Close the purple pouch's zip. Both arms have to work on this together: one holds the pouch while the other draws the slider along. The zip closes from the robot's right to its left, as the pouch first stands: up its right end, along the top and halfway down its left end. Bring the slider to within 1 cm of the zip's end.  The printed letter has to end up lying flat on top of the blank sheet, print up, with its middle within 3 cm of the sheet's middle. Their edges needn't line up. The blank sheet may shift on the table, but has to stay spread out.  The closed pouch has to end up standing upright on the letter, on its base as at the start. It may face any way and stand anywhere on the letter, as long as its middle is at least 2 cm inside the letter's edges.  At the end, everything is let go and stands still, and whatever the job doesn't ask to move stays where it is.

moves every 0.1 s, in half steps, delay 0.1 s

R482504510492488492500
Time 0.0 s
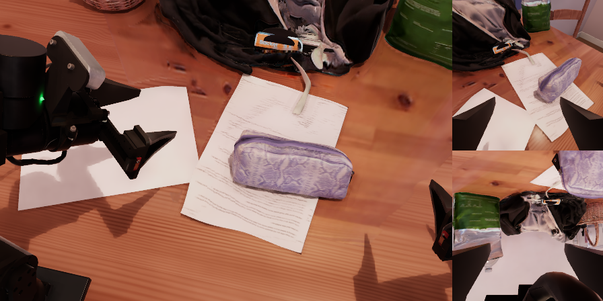C560 R571610303483541589402493484088 L477613329569554547440506580088

R463510520484478485500
R453510527484470481500
R453508529485470479500
R451506527483468479500
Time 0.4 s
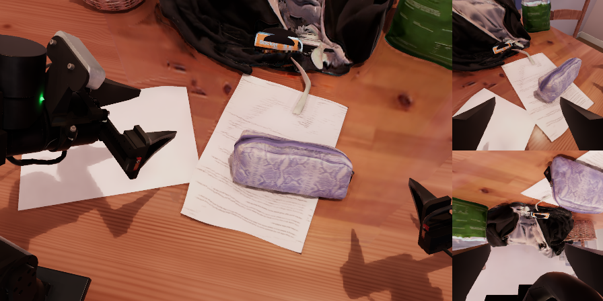C560 R565613307476552582404501471088 L477613329569554547440506580088

R451508527484468481500
R452510525482468482500
R450512523481468480500
R450512523481466480500
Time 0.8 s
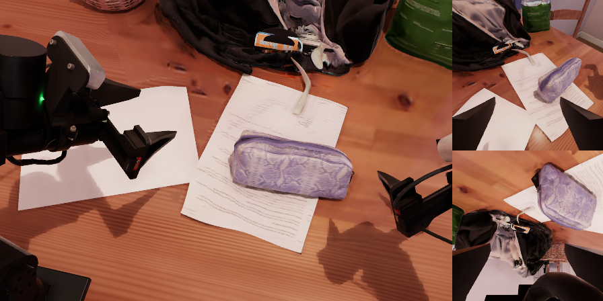C560 R556614313469565569412509453088 L477613329569554547440506580088

R451514521479466480500
R451514521480468482500
R451516519480468482500
R451516519479468480500
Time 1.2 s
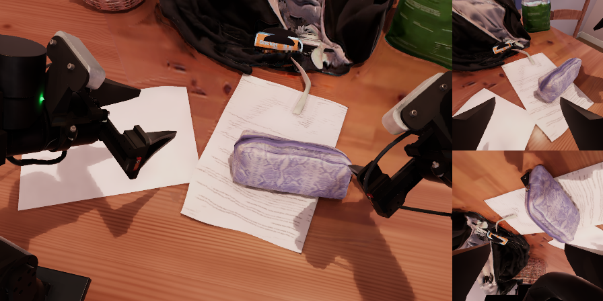C560 R547616318467578553425513435088 L477613329569555547440506580088

R451516519479466480500
R453516519477466480500
R454518516477468480500
R457520511477468480500
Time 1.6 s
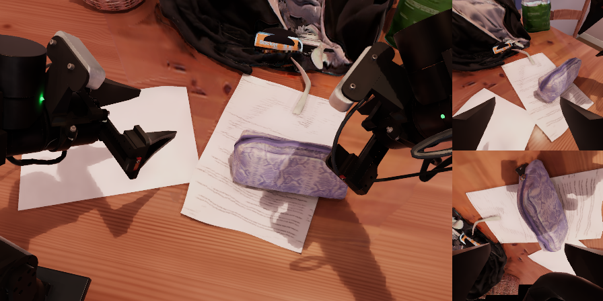C560 R538619324469588536442512420088 L477613329569555547440506580088

R463524508477468480500
R480518502483480487500
R485522497485480487500
R485524499485480487500
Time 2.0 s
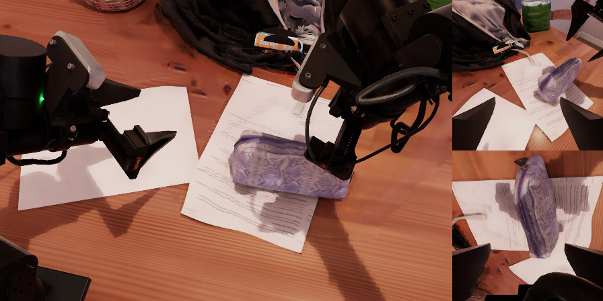C560 R532622326474594521457509410088 L477613329569554547440506580088

R485528499485480487500
R493524495485484489500
R494522493488486490500
R496522493490488492500
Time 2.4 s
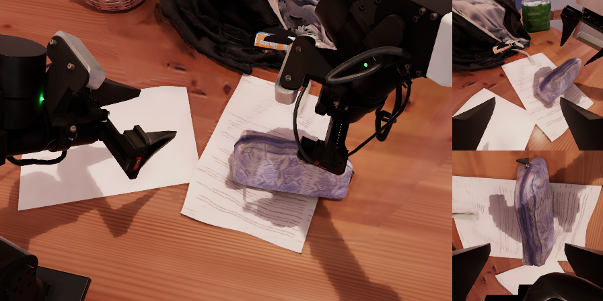C560 R530625327479597512468505405088 L477613329569554547440506580088

R496522493490488492500
R497522495490488492500
R496520493490490492500
R499514494493494495500
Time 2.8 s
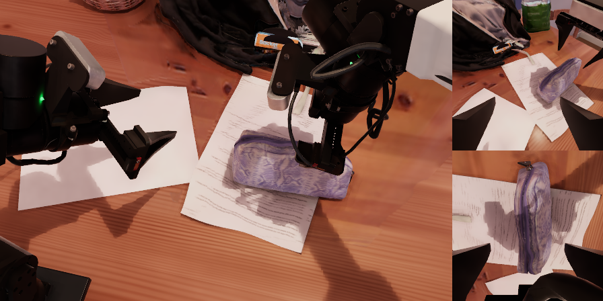C560 R529628327483598507475503403088 L477613329569555547440506580088

R499508494494498499500
R499506494
R499506494
R499506494
R499508494
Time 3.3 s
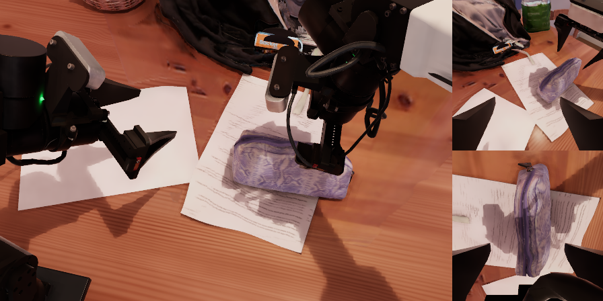C560 R529629327484599506476502403088 L477613329569555547440506580088

R497506495
R497502497
hold
hold
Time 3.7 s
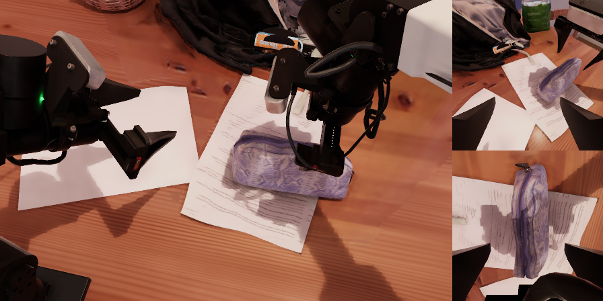C560 R529629327484599504476500403088 L477613329569555547440506580088

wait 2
R492530502
R486558503500502500500
R483574506
R483568508
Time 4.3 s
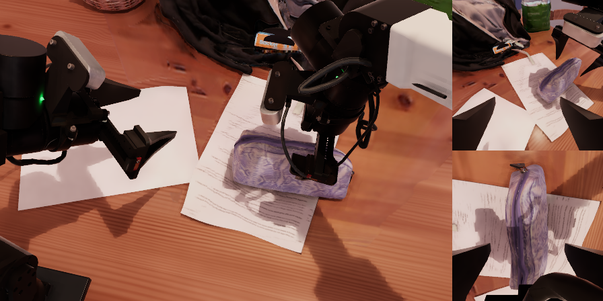C560 R528637326485599502476498403088 L477613329569555547440506580088

R490544508
R492534508
R491534506
R493528504
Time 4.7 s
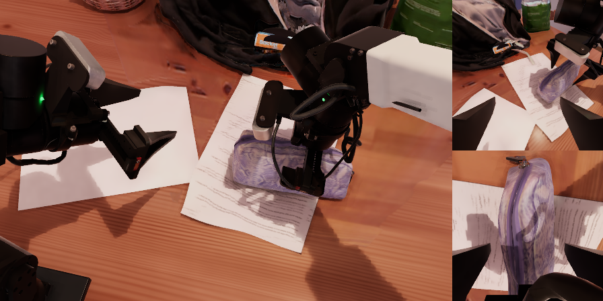C560 R527646327484599503476499403088 L477613329569555547440506580088

R495512503502500500495
R498502502502502500495
R500500502502502500492
R500500502502500500492
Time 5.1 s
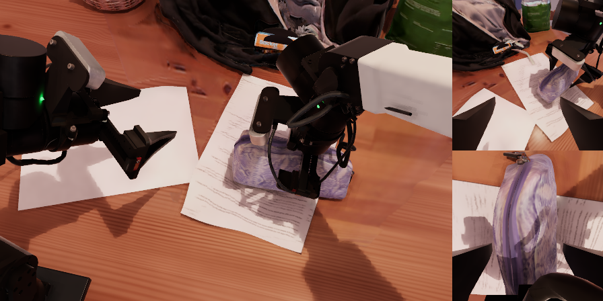C560 R526649327484599503476499403083 L477613329569555547440506580088

R500500502502500500492
R500500502502500500492
R500500502502500498492
R500498502500500498492
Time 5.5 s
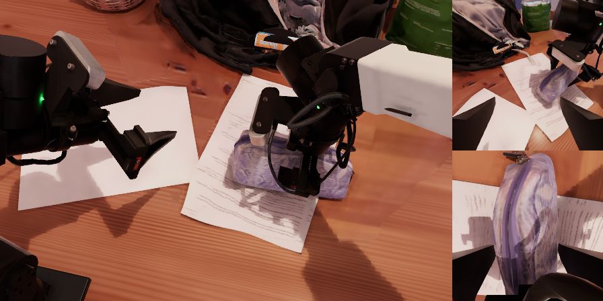C560 R526649327484599503476499403071 L477613329569555547440506580088

R500498500500500500492
R502502500500500500492
R502502500500500500492
R502500502500500500492
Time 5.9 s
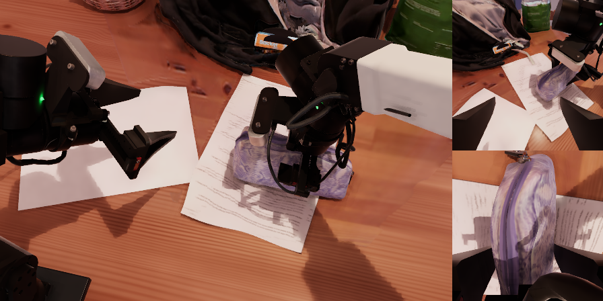C560 R526649327484599503476500403060 L477613329569555547440506580088

R502500500500500500492
R500500500500500500492
R500500500500500500492
R500500500500500500492
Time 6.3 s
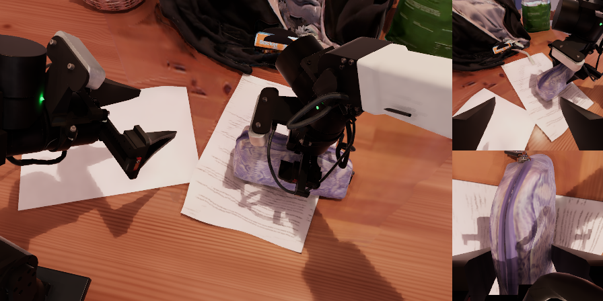C560 R526649327484599503476499403052 L477613329569555547440506580088

R500500500500500500492
R500500500500500500495
R500500500500500500495
R500472500500500500506
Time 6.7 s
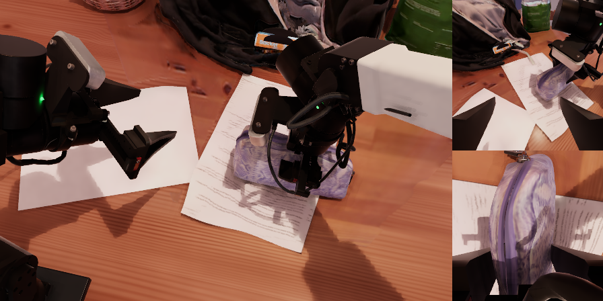C560 R526649327484599503476499403051 L477613329569555547440506580088

R500444500
R500454500
R501482496
R503500495
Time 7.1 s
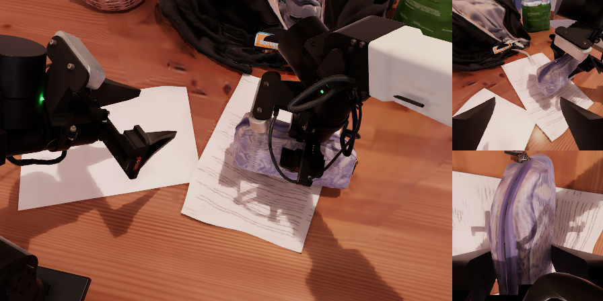C560 R525642328484599504476500403051 L477613329569555547440506580088

hold
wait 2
R522482481
R545464462500496500500
R555458453500494500500
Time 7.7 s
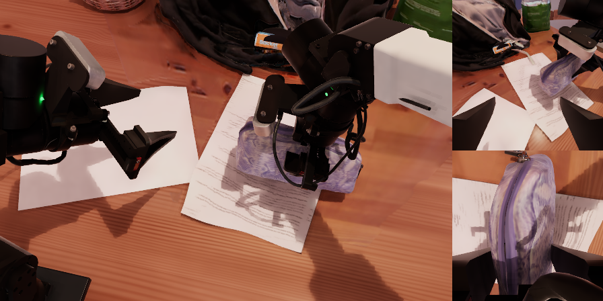C560 R528640325484599504476500403051 L477613329569555547440506580088

R556466455500492500500
R538480467498494500500
R537488465498494502500
R546492457498494502500
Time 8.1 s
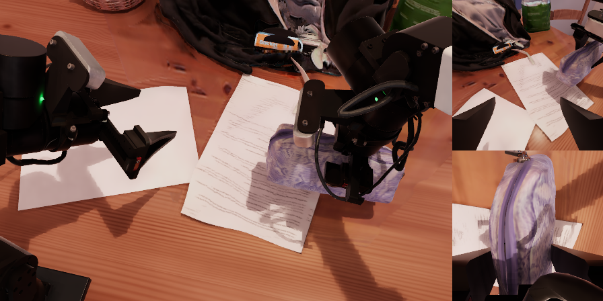C560 R538634317485599503479500402051 L477613329569555547440506580088

R535492466500494502500
R537494465500494502500
R546498457500492502500
R539498465498494502500
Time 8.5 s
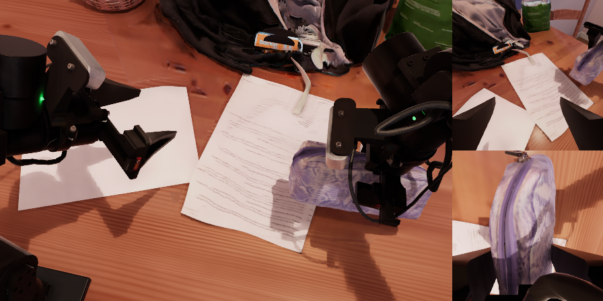C560 R547633310485599503481500402051 L477613329569555547440506580088

R539498463498494502500
R545498455499492504500
R537498461498494502500
R537502461498492502500
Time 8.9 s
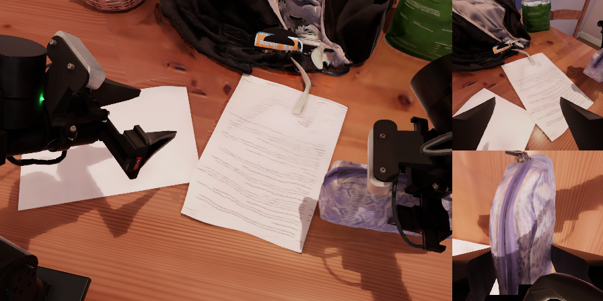C560 R556633303485599503483500401051 L477613329569555547440506580088

R546504457500492502500
R534502468500494502500
R523514474498492502500
R524528476499492504500
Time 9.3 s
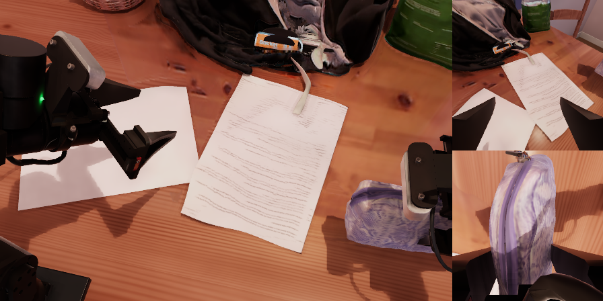C560 R564633296485599502486500401051 L477613329569555547440506580088

R518538482501494504500
R506536490503496503500
R500530498
R498518500
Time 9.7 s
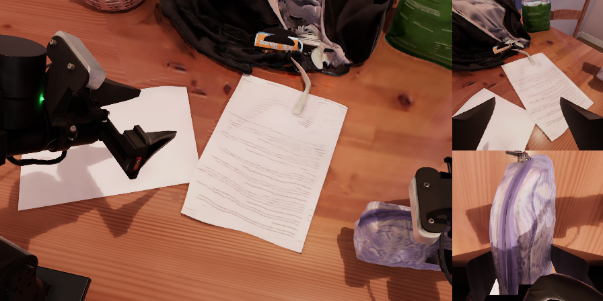C560 R568641293485599501489499401051 L477613329569555547440506580088

R496516501
R496516501
R496516501
R494508501
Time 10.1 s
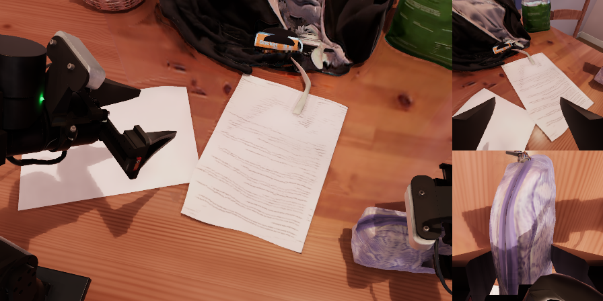C560 R568644293485599501489500401051 L477613329569555547440506580088

R494508501
R496510501
R496514499
R494512499
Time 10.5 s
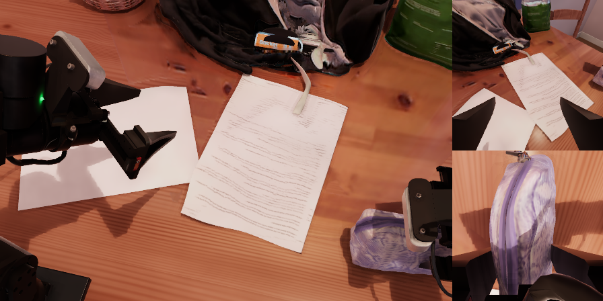C560 R568646293485599501489500401051 L477613329569555547440506580088

R494506501
R496500501
R496498501
R496498499
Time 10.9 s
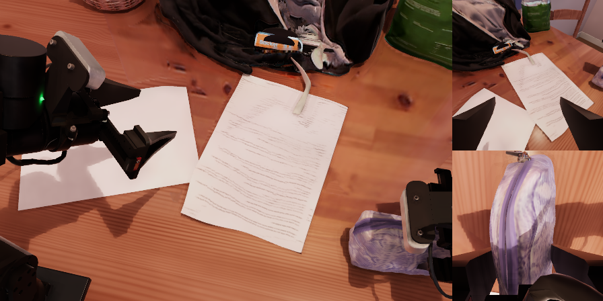C560 R568648293485599502489500401051 L477613329569555547440506580088

R496498499
R496500499
hold
hold
hold
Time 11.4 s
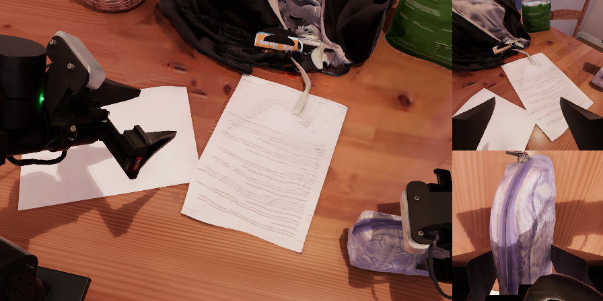C560 R568648293484599502489500401051 L477613329569555547440506580088

R500500500500500500525
R500500500500500500525
R500500500500500500514
hold
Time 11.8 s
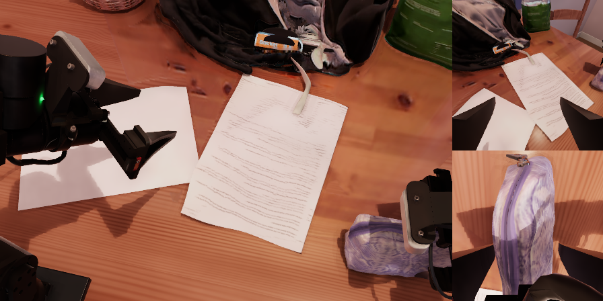C560 R568648293483599502489500401074 L477613329569555547440506580088

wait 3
R504470499
R510440500
R511444495
R512446489
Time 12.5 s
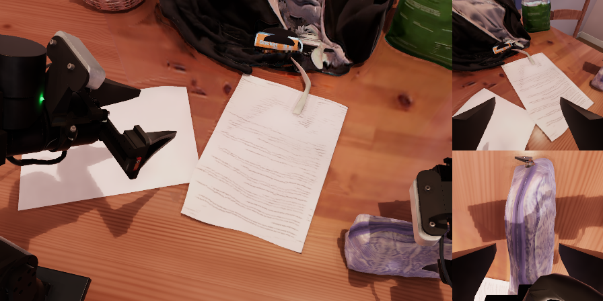C560 R569641294483599504489502401075 L477613329569555547440506580088

R512436489
R508444490
R505458493492514502500
R502464498489530505500
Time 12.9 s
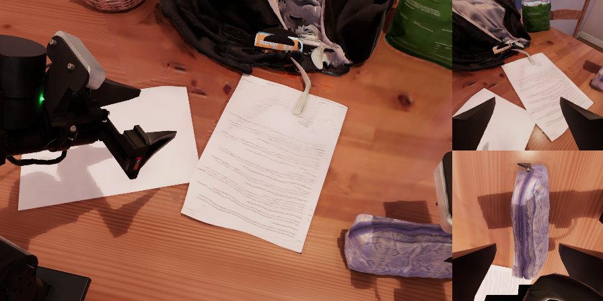C560 R571630293483599503488501401075 L477613329569555547440506580088

R490476512489542506496
R480488523489544506500
R472496533489546506493
R470498539491546506494
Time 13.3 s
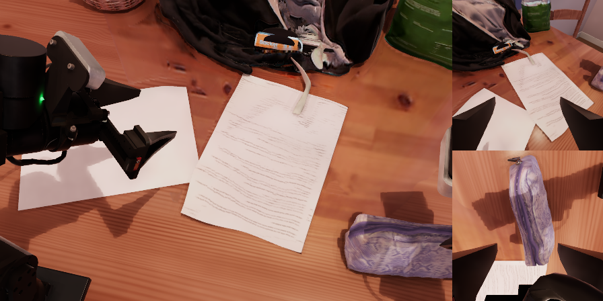C560 R569626297480598501465494406071 L477613329569555547440506580088

R470498541491546506492
R471498543491546506494
R469500544491546506492
R469500544491546506495
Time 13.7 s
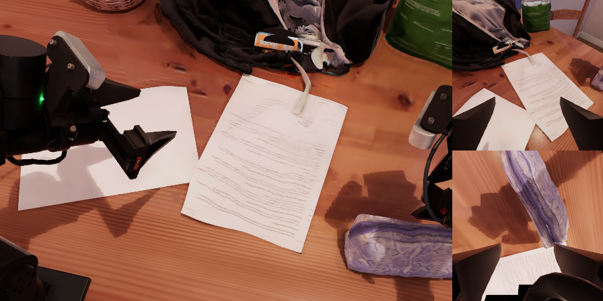C560 R563626305477597501441487420061 L477613329569555547440506580088

R471498543491546506493 L511514512487496505492
R471498543491546504494 L520528524474492512492
R469500544491546504492 L523534530467488516487
R471500543491546506494 L523534530467486516491
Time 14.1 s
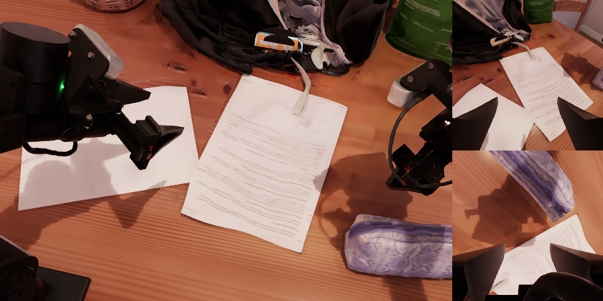C560 R558626312474597502422480440052 L480617332565563542438512578079

R471500543493546506492 L523534530465486516488
R471502543493546504494 L521536530465488516491
R472506539491544504493 L521536528465488516487
R475510536491546504495 L522538526465488516491
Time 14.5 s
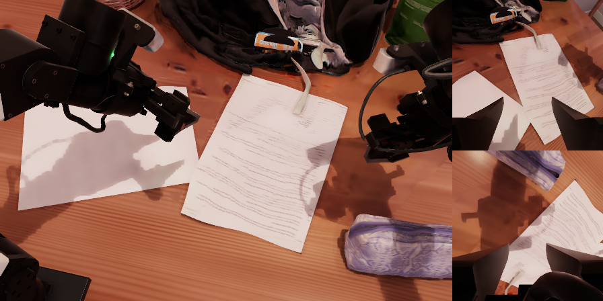C560 R552626320472596504410475465043 L485623338556577530431523569063

R476516532491546504494 L522538526465488518488
R478522529493546504500 L520538526465488518491
R481530525493546504500 L517540523465488518487
R484534522493546504500 L516540519463488518491
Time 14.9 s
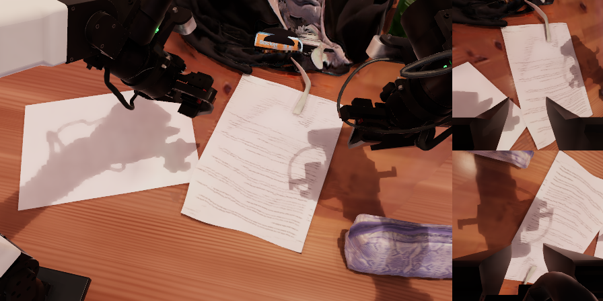C560 R548630325470595506405470493036 L491630344546588515424530558047

R487542517493544504500 L513544513463488518491
R488546513493544506500 L510546508463488516495
R490546510493542504500 L506546501465490516500
R490538512495538503500 L501540496468492513500
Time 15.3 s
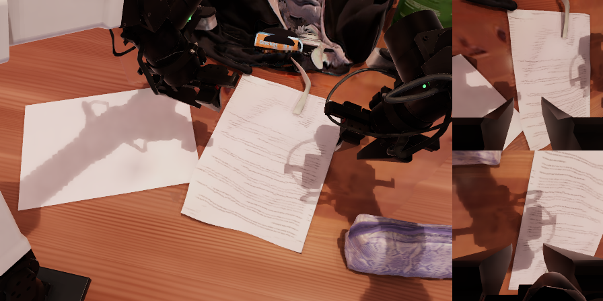C560 R545638326469595509408468521036 L494638348536593498417533544037

R494532511496532501500 L497534495474492512500
R496526509500518498500 L497528495483496508500
R497522507502508498500 L497524495491498504500
R502520508 L497522495
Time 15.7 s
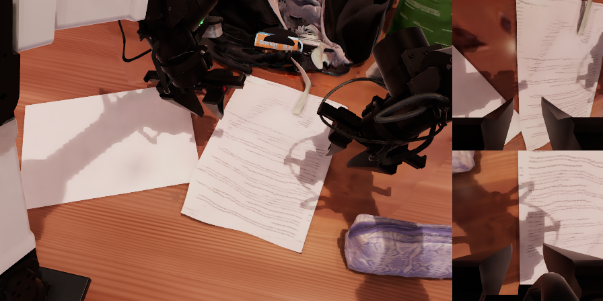C560 R543643327468594511413466536036 L494643348531594487413534537037

R502518508 L497522497
R501518506 L499522496
R501518506 L500520498
R501516506 L497518497
